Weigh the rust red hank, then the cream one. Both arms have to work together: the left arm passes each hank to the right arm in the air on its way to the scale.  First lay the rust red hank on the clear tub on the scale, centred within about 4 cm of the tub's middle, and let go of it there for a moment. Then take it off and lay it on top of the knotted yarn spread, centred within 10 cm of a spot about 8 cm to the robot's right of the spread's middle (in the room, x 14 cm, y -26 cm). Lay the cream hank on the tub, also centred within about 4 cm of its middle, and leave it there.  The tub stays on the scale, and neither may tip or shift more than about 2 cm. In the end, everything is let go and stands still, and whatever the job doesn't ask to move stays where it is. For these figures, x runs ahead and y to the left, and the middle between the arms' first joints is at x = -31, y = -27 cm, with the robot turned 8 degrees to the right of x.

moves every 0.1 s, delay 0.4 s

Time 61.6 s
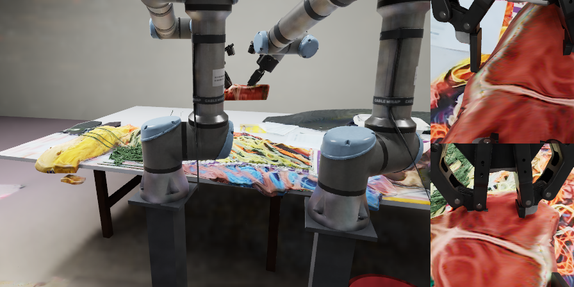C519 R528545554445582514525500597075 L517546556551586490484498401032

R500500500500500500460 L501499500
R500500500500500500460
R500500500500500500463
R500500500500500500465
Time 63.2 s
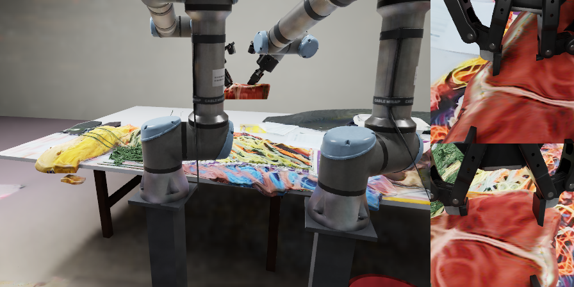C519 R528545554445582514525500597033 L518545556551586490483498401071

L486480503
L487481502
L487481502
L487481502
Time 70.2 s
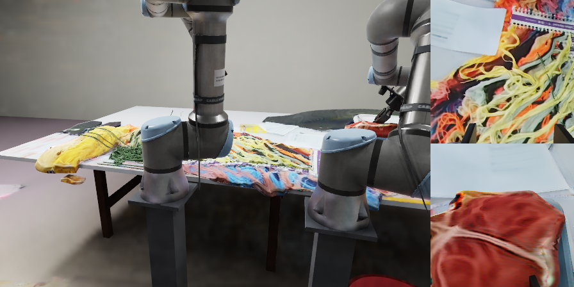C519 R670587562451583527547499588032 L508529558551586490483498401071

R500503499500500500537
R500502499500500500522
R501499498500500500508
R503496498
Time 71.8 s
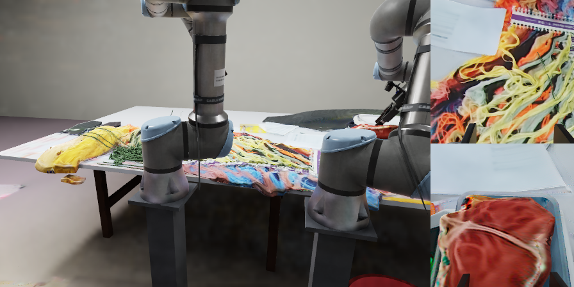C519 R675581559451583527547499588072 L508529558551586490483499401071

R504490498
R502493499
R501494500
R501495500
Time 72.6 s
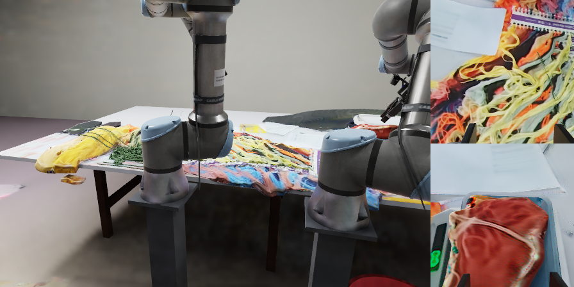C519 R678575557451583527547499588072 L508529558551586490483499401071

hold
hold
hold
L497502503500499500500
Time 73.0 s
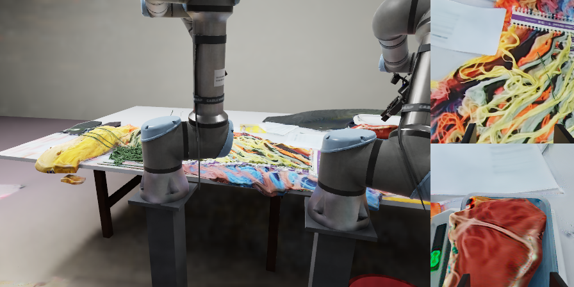C519 R678575557452583527547499588072 L508529558551586490483499401071

L485506512500496500500
L467512525500491500500
L443521539500485501500
L416530551500479501500
L389539559500472501500
L406532546500477500500
L386538545500473500500
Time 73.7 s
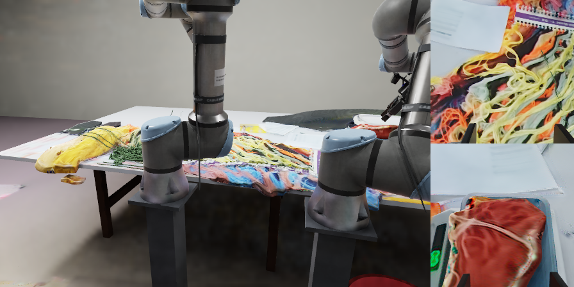C519 R678574557452583527547499588072 L503530562551586493488499401071

L364544540500469500500
L388537530499475500500
L363544524499470500500
L397533514499478500500
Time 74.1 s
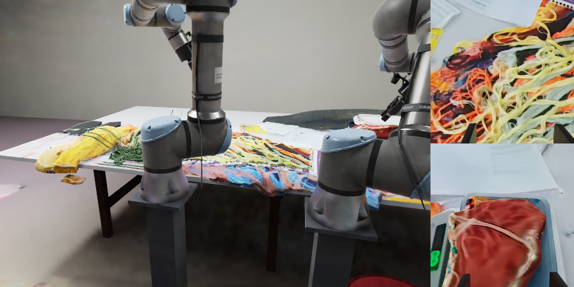C519 R678574557452583527547499588072 L480538574551586503508499400071

L370542505500472500500
L400533500500479500500
L371542490500472500500
L401533489500479500500
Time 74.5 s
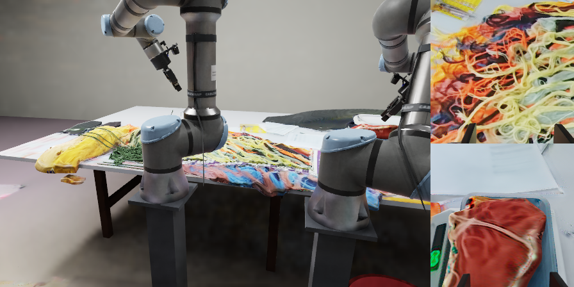C519 R678575557452583527547499588072 L450548582548586515531499405071

L373542475500473500500
L402533478500479500500
L377542462500473500500
L407533468500479500500
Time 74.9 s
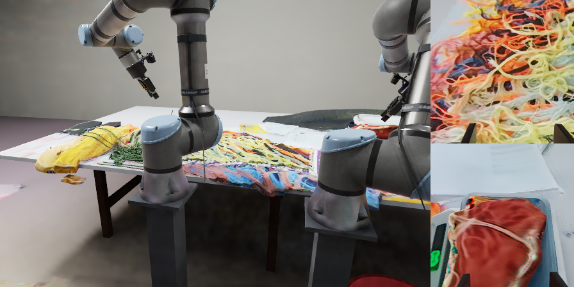C519 R678575557452583527547499588072 L422556582544586525550499413071

L386541450500473500500
L374547432500470500500
L397539441500475500500
L392543427500473500500
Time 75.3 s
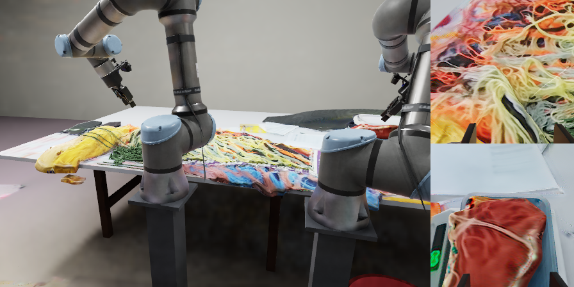C519 R678575557452583527547499588072 L395565576538586533566500425071

L396544419500472500500
L420535434500478500500
L424535428500478499500
L433533430500479499500
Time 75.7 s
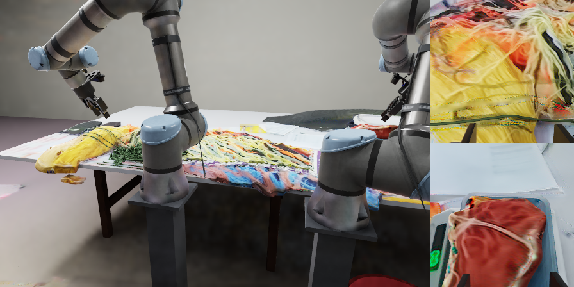C519 R678575557452583527547499588072 L368575562529587541581500441071

L442530433500481499500
L455524446500485500500
L471517463500490500500
L484510478500494500500
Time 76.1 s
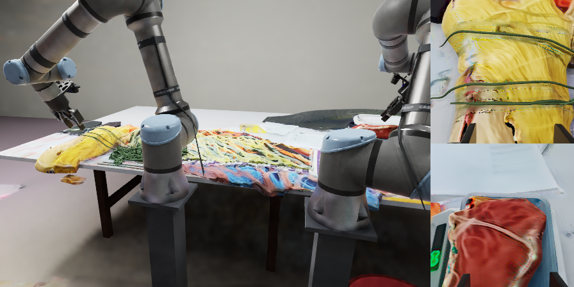C519 R678575557452583527547499588072 L347584544521587545591500458071

L492506488500497500500
L497504494
L499502497
L500502499
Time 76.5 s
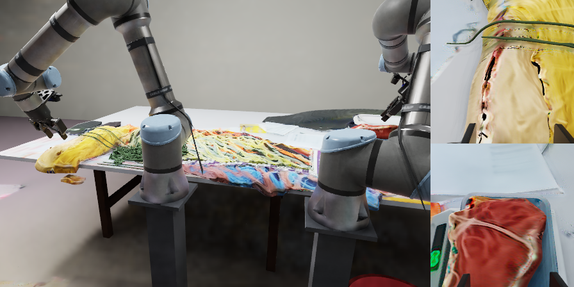C519 R678575557452583527547499588072 L336589532515587548595500469071

hold
hold
hold
hold
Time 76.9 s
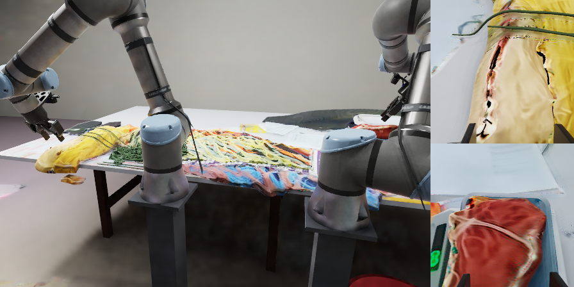C519 R678575557451583527547499588072 L335589531515587548595500470071

R497505501498502498500
R495510503496503497500
R493515504494505495500
R491517505493506494500
R492516505494505494500
R491517505496504496500
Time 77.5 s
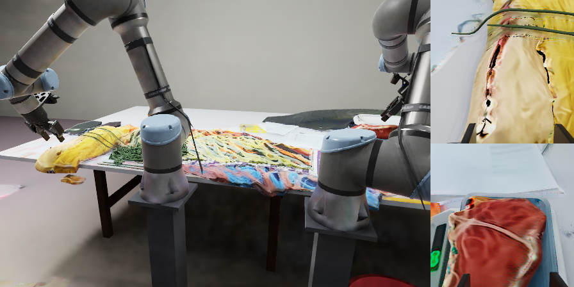C519 R678576557452584526547499588072 L336590531515587548595500470071

R491518505498503497500
R491519505
R490520506
R492516504
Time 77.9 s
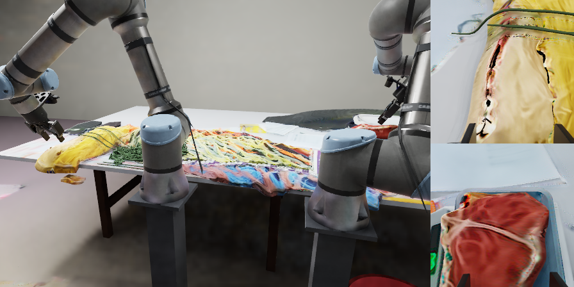C519 R676580559457587524551502586072 L336590531515587548595500470071

R492517504
R492518504
R493517504
R494515503
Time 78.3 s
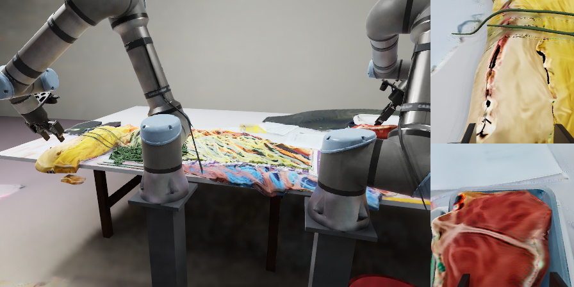C519 R674584560459588524553501585072 L336590531515587548595500470071

R495512502
R497509502
R498507501499500500460
R498506501499500500460
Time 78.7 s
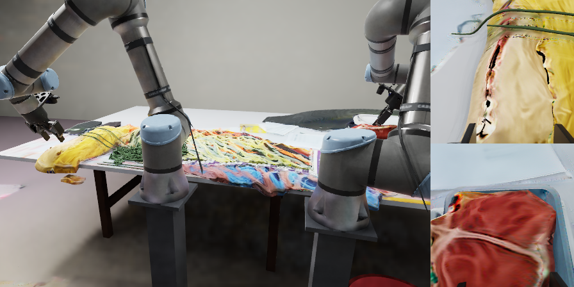C519 R672587561459588524553501585072 L336590531515587548595500470072

R499504500500500500460
R499503500
R500502500500500500460
R500502500500500500460
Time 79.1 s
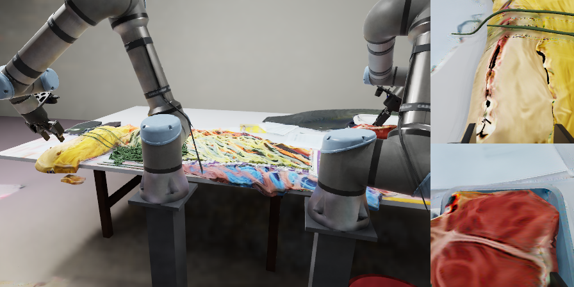C519 R671589561459588524553502585072 L336590531515587548595500470072

R500502500500500500466
R500502500500500500468
R500498500500500500468
R500495499500500500468
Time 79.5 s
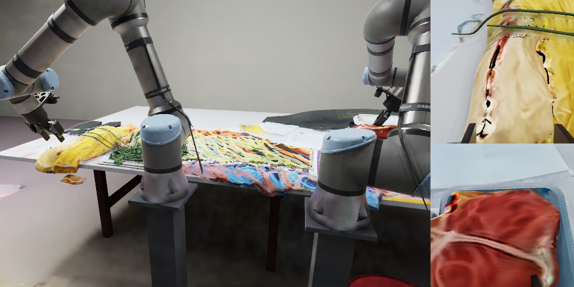C519 R671589561459588524553501585033 L336590531515587548595500470072

R500488499
R500482499
R500477500
R501473501
R501471501
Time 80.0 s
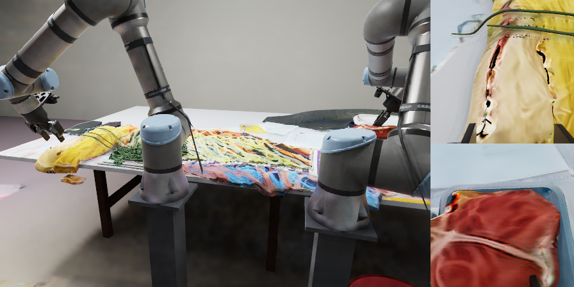C519 R671590561459588524553502585033 L336590531515587548595500470072

R501475501
R501474501
R501474501
R501473501
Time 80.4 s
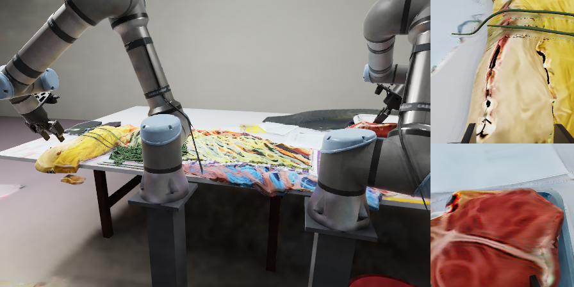C519 R671585561459588523553502585033 L336590531515587548595500470072

R501472501
R501471501
R501475500
R501480500
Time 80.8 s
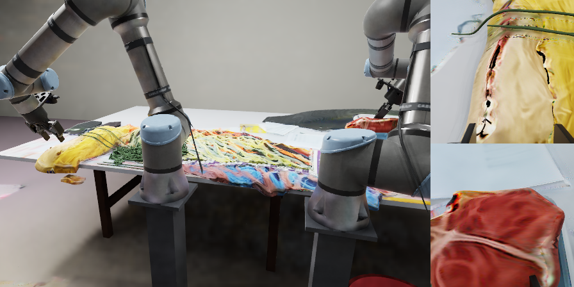C519 R671580561459588523553502585032 L336590531515587548595500470072

R501486500
R501490500
R501493501
R501494501
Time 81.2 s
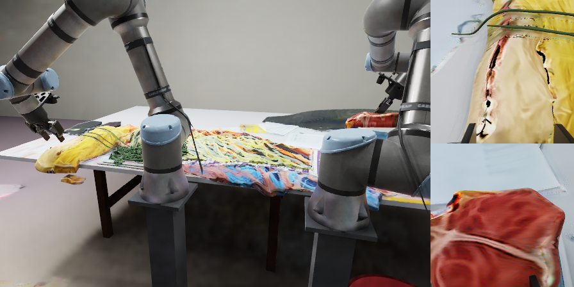C519 R671575561459588523553502585032 L336590531515587548595500470072

R501495501
R500497500
hold
hold
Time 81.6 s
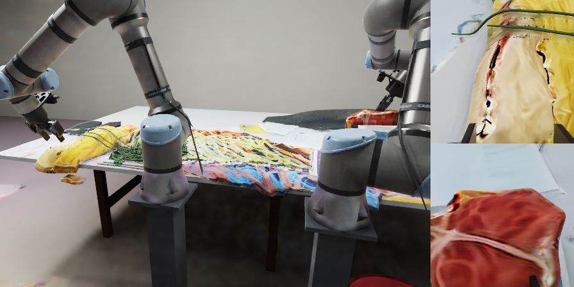C519 R671573561459588524553502585032 L336590531515587548595500470072

hold
hold
hold
hold
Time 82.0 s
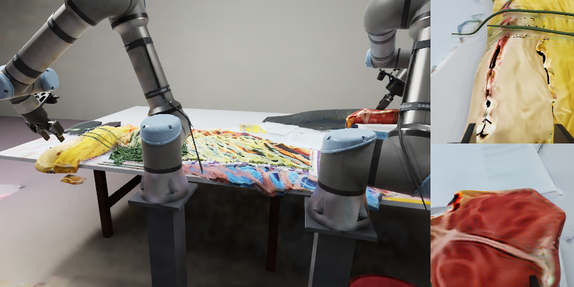C519 R671572561459588524553501585032 L336590531515587548595500470072

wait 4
R493501504
R473502514500498500490
R442504527501497500490
R404506539503495500490
R365507546504493501490
R384505536504494501490
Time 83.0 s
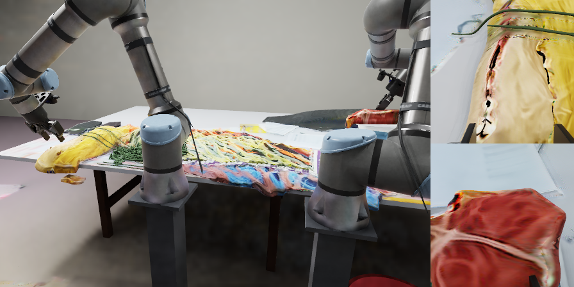C519 R670573562459588524553502585032 L336590531515587548595500470072

R358506532505493502490
R393504520504495502490
R363505514504493503490
R394503508503494503490
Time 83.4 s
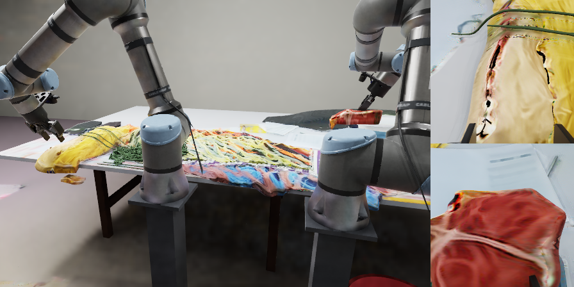C519 R646575571458588524549500587032 L336590531515587548595500470072

R362503498504492504490
R394502496503494504490
R365502483504492505490
R397501484503494504490
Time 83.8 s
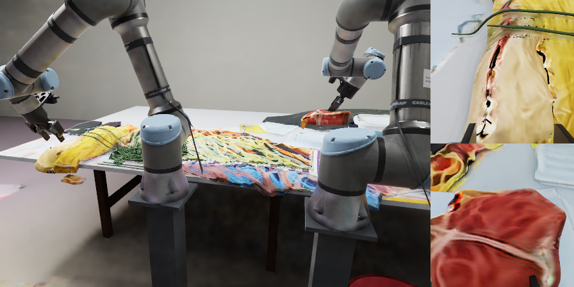C519 R617576576455586524544498590032 L336590531515587548595500470072

R373501469503492506490
R360501454503491508490
R386500459502493507490
R383499448502492508490
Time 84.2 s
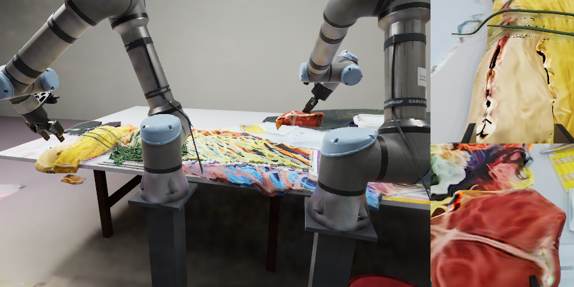C519 R587577574451584524539497592032 L336590531515587548595500470072

R393498442501492508490
R403498441501492507490
R424498450501493506490
R449498464500495504490
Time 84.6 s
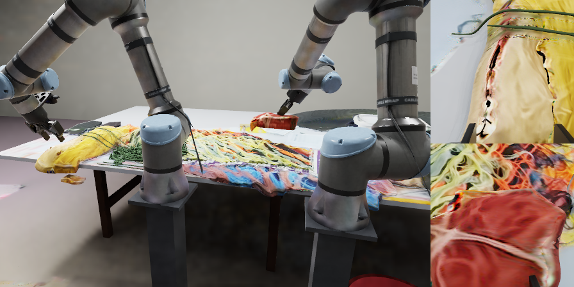C519 R558578565445580522533497594032 L336590531515587548595500470072

R470498478500497503490
R485499488
R492499494
R496499497
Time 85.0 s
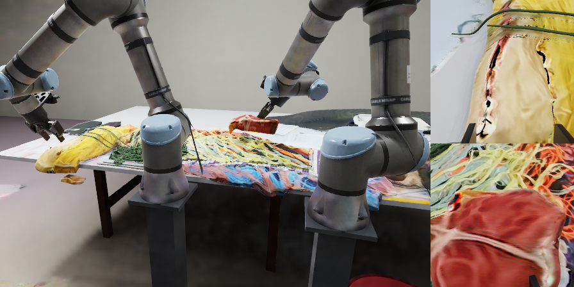C519 R536577552439577519527497596032 L336590531515587548595500470072

R498499499
hold
hold
hold
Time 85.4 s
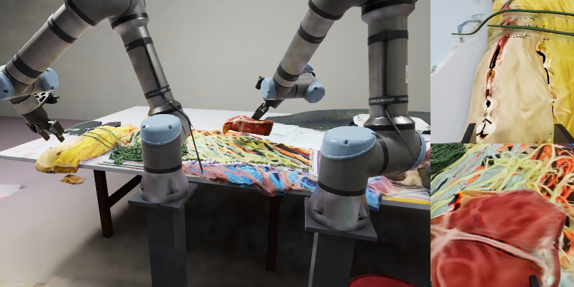C519 R533577549438576518526498596032 L336590531515587548595500470072

hold
R501506501
R501512501
R501518501
R501523500
R501525500
R501526500
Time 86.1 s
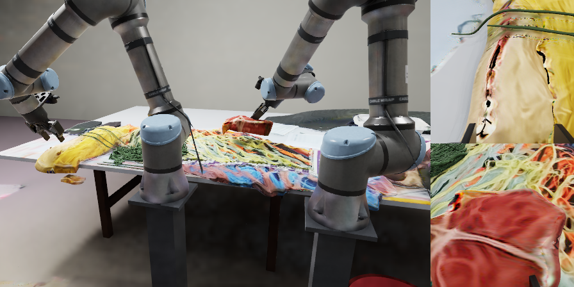C519 R532577549438576519526498597032 L336590531515587548595500470072

R501526500
R501522500
R501521499
R501521499
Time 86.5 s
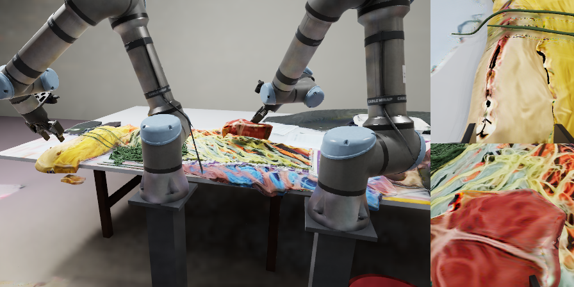C519 R532582549438576519526498597032 L336590531515587548595500470072

R501519499
R501518500
R501514500
R501511500
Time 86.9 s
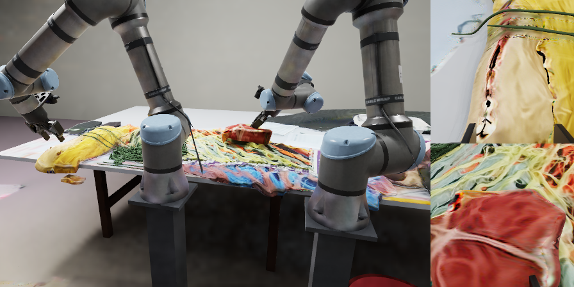C519 R532587549438576519526498597032 L336590531515587548595500470072

R501508500500500499540
R501506500500500499540
R501505500500500499540
R501504500500500499540
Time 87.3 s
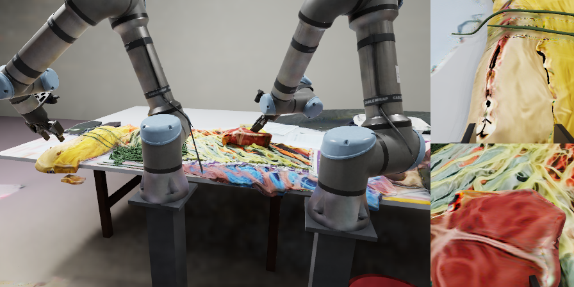C519 R532591549438576519526498597032 L336590531515587548595500470072

R501503499500500500540
R501503499500500500538
R503500499500500500524
R504497499500500500516
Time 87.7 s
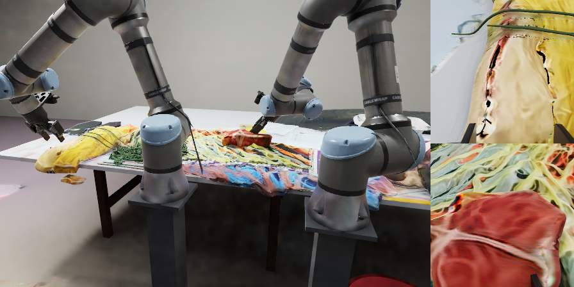C519 R532592549438576519526498596050 L336590531515587548595500470072

R508491498500500500514
R511486497500500500505
R513482496
R514480496
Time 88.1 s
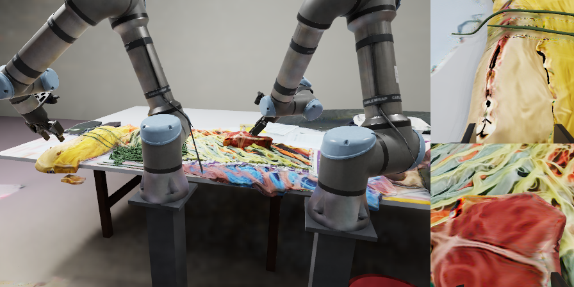C519 R533593549438576519526497597082 L336590531515587548595500470072

R513482496
R513482496
R514481496
R514480495
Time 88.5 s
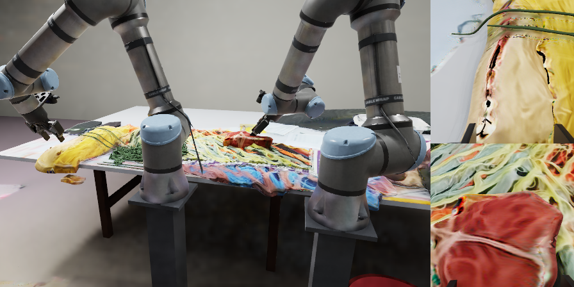C519 R535590548438577519526497597088 L336590531515587548595500470072

R515479495
R514481496
R510486497
R506490498
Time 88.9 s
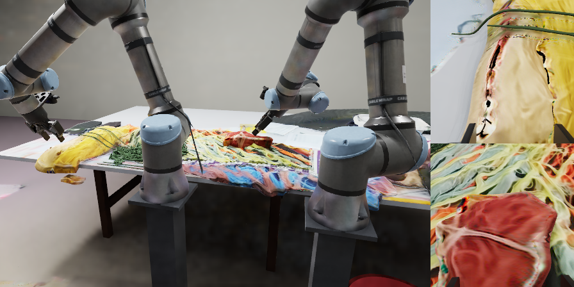C519 R538586547438577519526497597088 L336590531515587548595500470072

R503493500
R502495500
R501496501
R501497501
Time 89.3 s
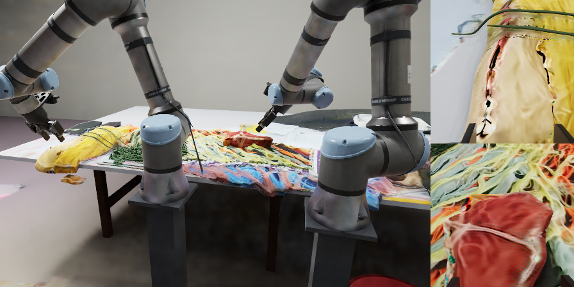C519 R541582546438577518526498597088 L336590531515587548595500470072

R500497501
R500498501
hold
hold
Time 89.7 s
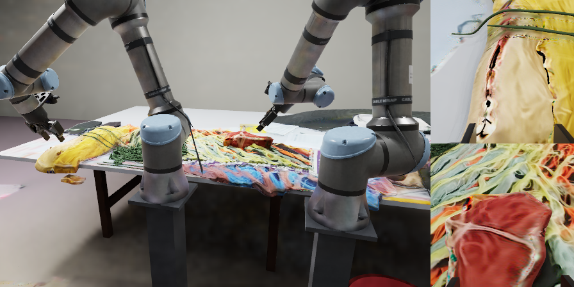C519 R542582546438577518526498597088 L336590531515587548595500470072

hold
hold
R498496502
R494484507499500499500
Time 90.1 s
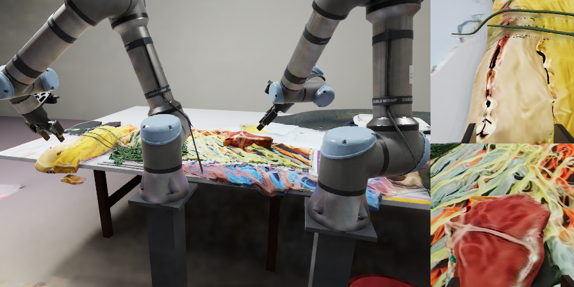C519 R542581546438576519526497597088 L336590531515587548595500470072

R489465514498501498500
R483444519497501496500
R479425520497501495500
R478411517497501494500
R479406511497501494500
R482411505497501495500
R487428500497500496500
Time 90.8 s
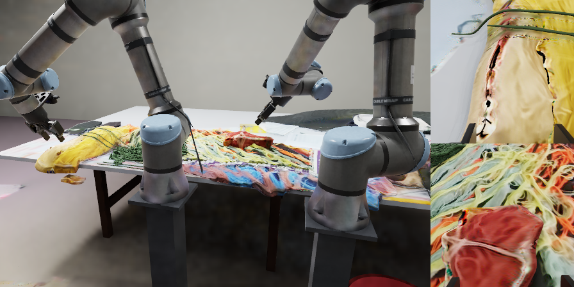C519 R539572550440578518527498596088 L336590531515587548595500470072

R491451498498500497500
R495471498
R497485498
R499493499
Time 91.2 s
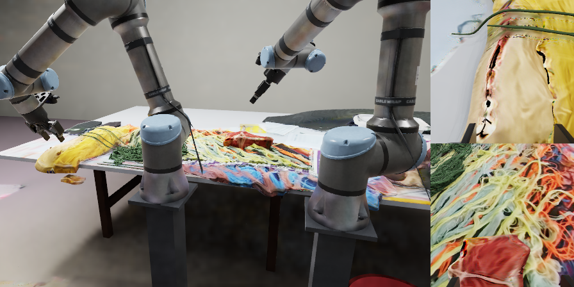C519 R534550553443581516527500596088 L336590531515587548595500470072

R499497500
hold
hold
hold
